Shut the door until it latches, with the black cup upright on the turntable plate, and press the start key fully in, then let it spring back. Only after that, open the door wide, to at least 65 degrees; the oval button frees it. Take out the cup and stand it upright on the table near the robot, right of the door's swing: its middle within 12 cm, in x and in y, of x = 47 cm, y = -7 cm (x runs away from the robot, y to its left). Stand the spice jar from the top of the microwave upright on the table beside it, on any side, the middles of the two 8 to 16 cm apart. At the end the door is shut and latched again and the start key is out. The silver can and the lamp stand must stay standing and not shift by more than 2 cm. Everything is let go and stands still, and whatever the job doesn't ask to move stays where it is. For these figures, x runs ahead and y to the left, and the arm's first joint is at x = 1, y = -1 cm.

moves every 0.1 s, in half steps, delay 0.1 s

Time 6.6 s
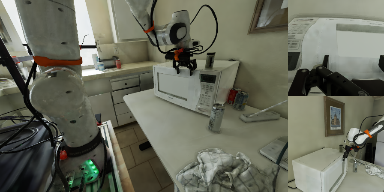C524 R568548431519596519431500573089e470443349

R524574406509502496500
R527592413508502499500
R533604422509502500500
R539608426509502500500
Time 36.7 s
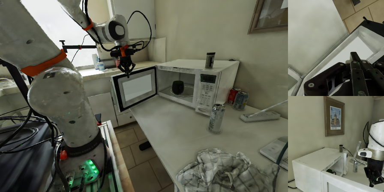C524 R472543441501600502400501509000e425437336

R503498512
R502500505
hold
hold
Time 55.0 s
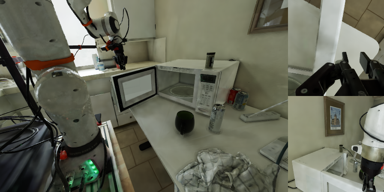C524 R458534467506600503423503564029e442438348

R472578530499502507500
R487574510498502505500
R491548500
R491526495
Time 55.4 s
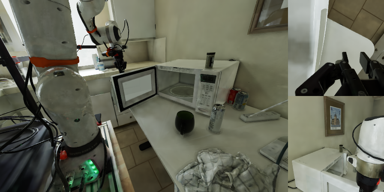C524 R454544473503600503424500565029e451441356

R491508491
R491500489
R491498489
R492498488
R492498488
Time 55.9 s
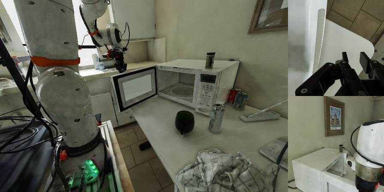C524 R454546474502600503424499565029e453441358

R497498488
R498498490
R501498493
R500498496
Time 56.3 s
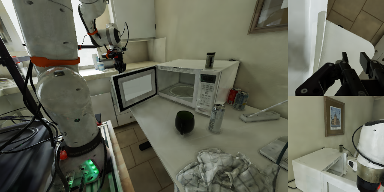C524 R453546473503600502424500565029e452441357

hold
hold
hold
hold
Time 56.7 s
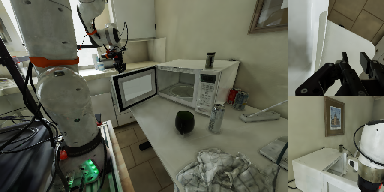C524 R453546472504600503424501565029e451441356

hold
R510500489499500503540
R520500476499500503540
R532500450503500501540
R541498429504498498540
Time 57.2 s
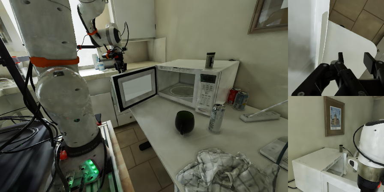C524 R455547471503600502425501566048e450440355

R562496393506498493536
R577494364508500490526
R603492344509500485516
R618488337509502485506
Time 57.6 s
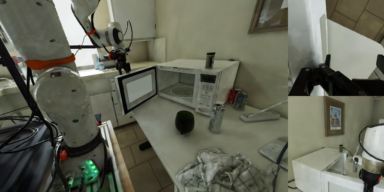C524 R465548456503600505426499567089e439437344

R631486347509502485500
R634488359509500487500
R639492380510498489500
R645496398509498491500
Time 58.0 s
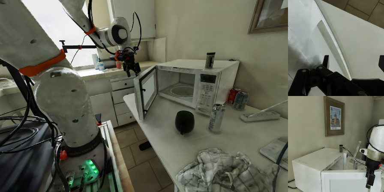C524 R483547437509599508428501570089e427437333

R652498419510498493500
R657500436508496494500
R664500459506496495500
R669504477505496496500
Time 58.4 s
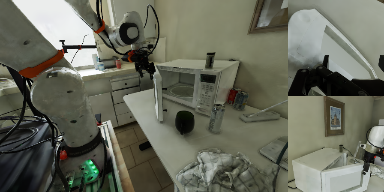C524 R510545422515598514431500572089e428437331

R675506500505494496500
R684508520503494497500
R685512540503494497500
R684514553503494497500
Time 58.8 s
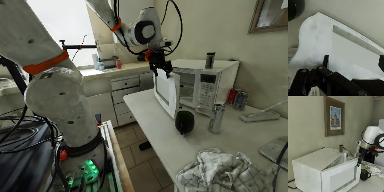C524 R535544419520596517433501574089e440436336

R658516558502494499500
R633518556500494500500
R608516555499492503500
R592514553498492501500
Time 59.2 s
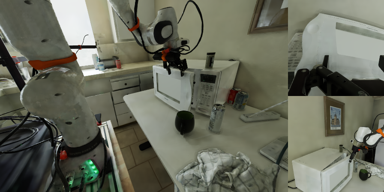C524 R554545425522596520433500574089e455438342

R580514552496492502500
R573514550495492502500
R564516546495494504500
R557516540495496504500
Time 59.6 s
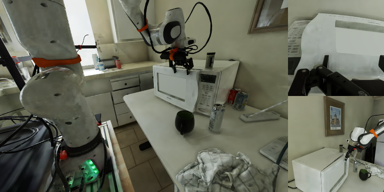C524 R563545430521596520432500574089e464440345

R551512536496496502500
R546514534497494499500
R542514529497494499500
R536514527497494499500
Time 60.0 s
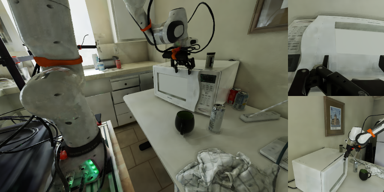C524 R565545431520596520433499574089e467441346

R533514525497494499500
R530514522497494499500
R527514521497494499500
R524512520
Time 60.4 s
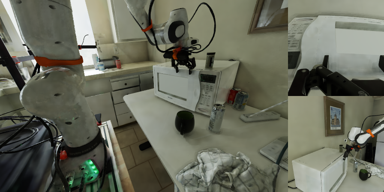C524 R566545432520596520432499573089e468442347

R519512518
R513510514
R513504514
R511500515
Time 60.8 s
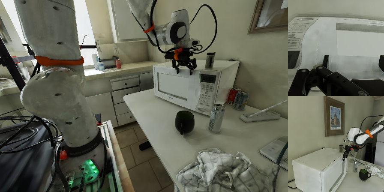C524 R568547432519596518431500573089e470443347

R511498515
R511496515
R511496515
R511496515
R511496515
R511496515
R511496515
R511496515
R497492503
R483486492
R478458479
R469430466
R493384459498498501500
R514348452496498506500
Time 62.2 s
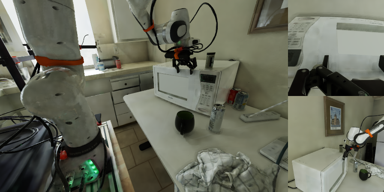C524 R568542431520596518431501572089e469442347

R543336459492496510500
R561348466490496516500
R573378476491496519500
R586406486491494519500
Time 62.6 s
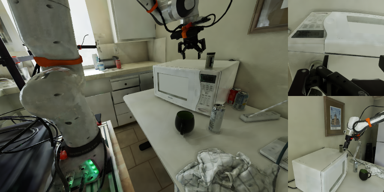C524 R576520426518597513431503572089e469442346

R602440493492494517500
R616460494495496513500
R604478497498496510500
R587486498499496507500
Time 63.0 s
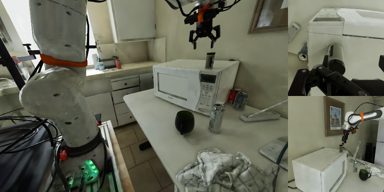C524 R593509423513599510430502572089e483450350

R551490501499496507500
R521488502500496504500
R499486503500496504500
R487484501
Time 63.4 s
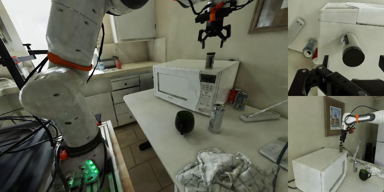C524 R602510423512599510430501572089e492458354

R480484500500496504500
R479486498
R481490497
R486494498
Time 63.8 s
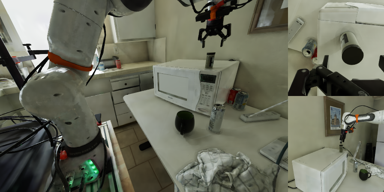C524 R601508424511599510429501571089e493459354

R488496499
R492496497
R492496497
R494498496
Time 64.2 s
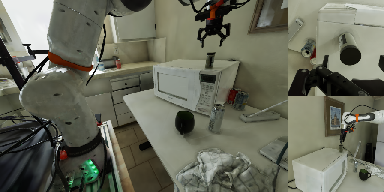C524 R600508424510599509429501570089e492459354

R495500498
R495502498
R495504498
R496504500
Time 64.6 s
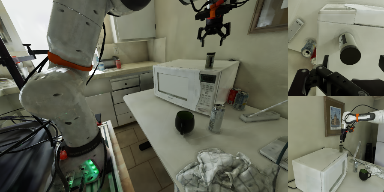C524 R600507424510599509429501570089e492458354

hold
hold
hold
hold
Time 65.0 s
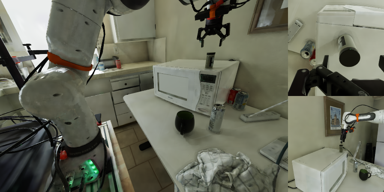C524 R599508423509599510429500570089e492458354

R503500503
R505500502
R509516505
R513532509
R515552513
R518566516
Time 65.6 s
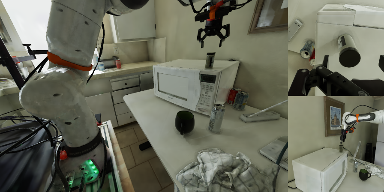C524 R600510424510599510429500570089e492458354

R520568515
R519566513
R518556510
R515548509
